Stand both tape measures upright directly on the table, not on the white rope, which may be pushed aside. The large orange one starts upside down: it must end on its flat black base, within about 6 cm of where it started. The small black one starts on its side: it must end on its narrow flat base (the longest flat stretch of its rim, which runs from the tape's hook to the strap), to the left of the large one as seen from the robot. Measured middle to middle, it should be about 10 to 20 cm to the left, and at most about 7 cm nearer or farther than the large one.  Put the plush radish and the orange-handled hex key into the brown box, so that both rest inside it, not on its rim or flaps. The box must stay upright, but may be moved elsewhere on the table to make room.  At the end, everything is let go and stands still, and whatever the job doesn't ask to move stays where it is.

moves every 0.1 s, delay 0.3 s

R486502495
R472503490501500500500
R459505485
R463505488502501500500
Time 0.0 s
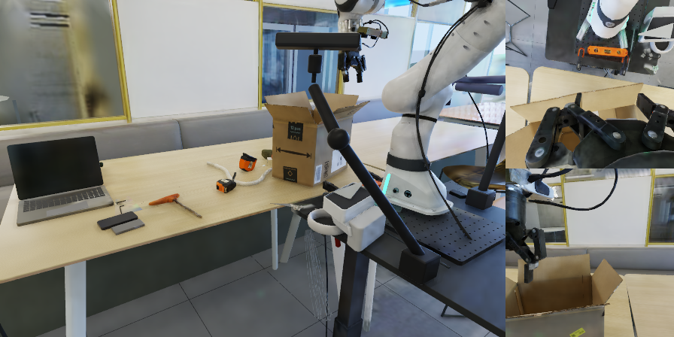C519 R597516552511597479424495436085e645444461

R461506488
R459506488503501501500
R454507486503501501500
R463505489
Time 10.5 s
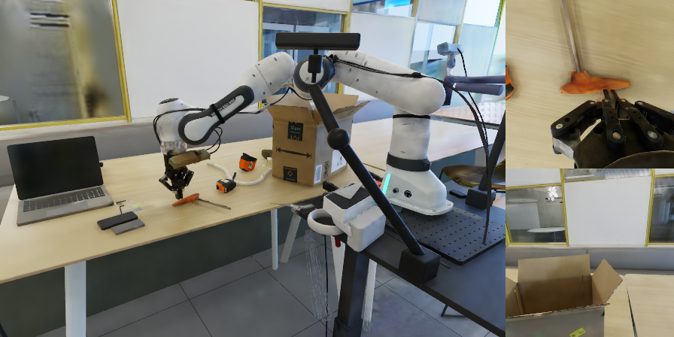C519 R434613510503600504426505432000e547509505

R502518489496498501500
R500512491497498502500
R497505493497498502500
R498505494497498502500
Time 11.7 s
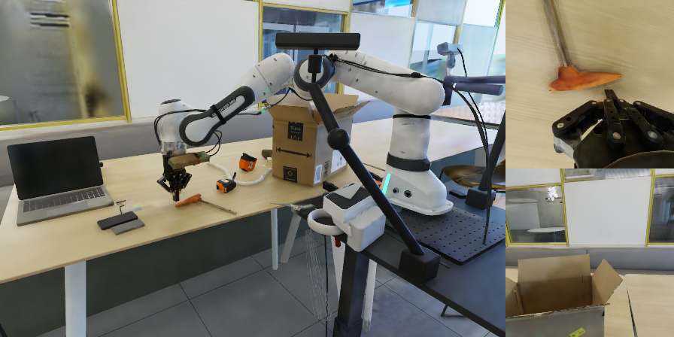C519 R431609507497600500427498432000e548505506

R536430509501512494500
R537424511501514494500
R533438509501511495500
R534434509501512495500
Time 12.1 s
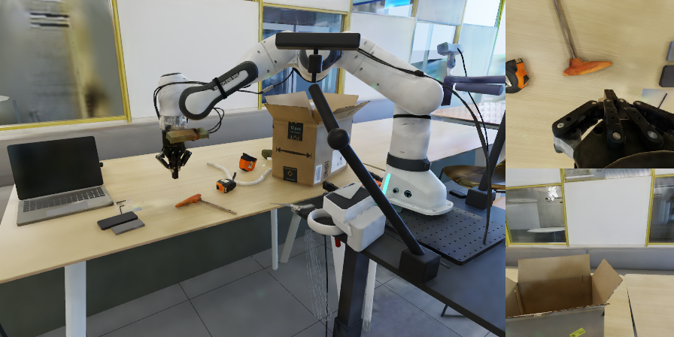C519 R433589510498600501422499437000e552491508

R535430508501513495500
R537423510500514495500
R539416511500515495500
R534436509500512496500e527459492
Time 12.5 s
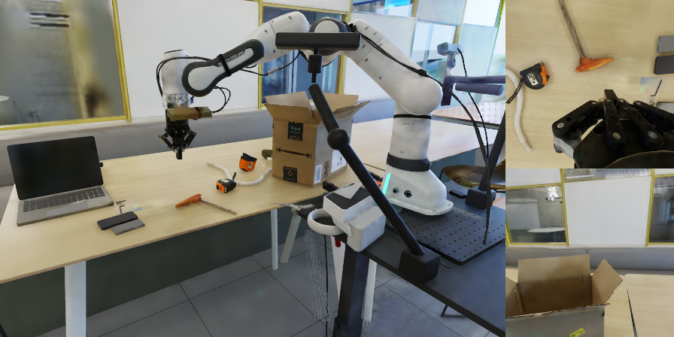C519 R438572512499600502416500445000e557479508

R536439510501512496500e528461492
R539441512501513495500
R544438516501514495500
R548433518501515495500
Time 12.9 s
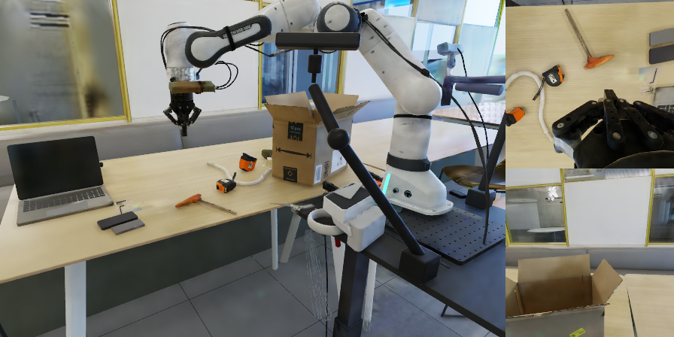C519 R443553515500600501411500454000e563470507

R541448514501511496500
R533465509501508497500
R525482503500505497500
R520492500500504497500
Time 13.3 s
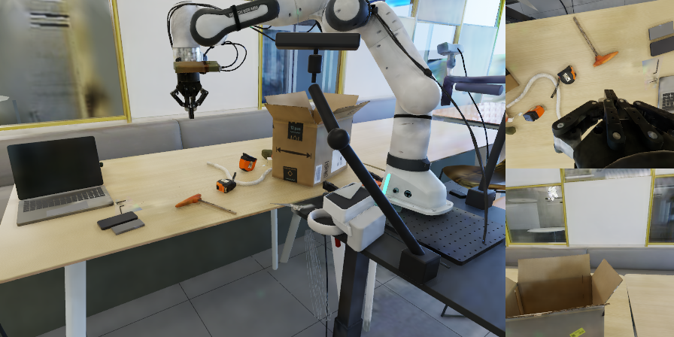C519 R450537520502600502407502464000e568463507

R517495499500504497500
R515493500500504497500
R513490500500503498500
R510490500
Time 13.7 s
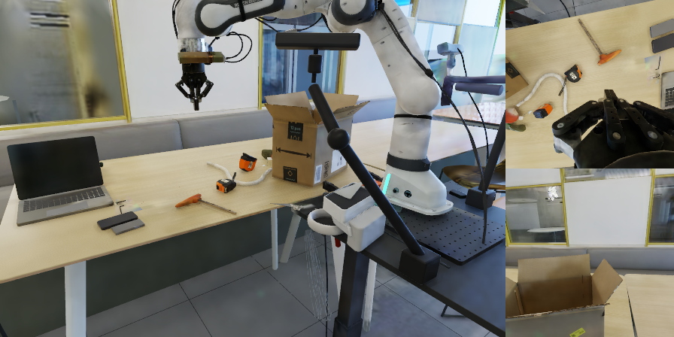C519 R453535521503600502406503466000e572459506

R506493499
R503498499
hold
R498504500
